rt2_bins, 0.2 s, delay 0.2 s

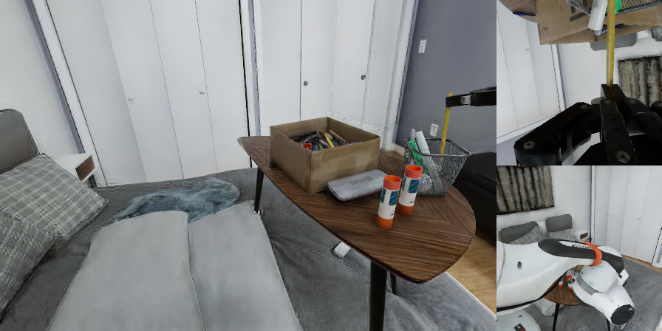R 427 -104 201, 75 62 -23, -61 78 11, 6. Camera 34 463 335, 87 -25 -42, -31 -95 -6

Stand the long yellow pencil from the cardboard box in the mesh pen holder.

0 128 128 122 128 128 128 254
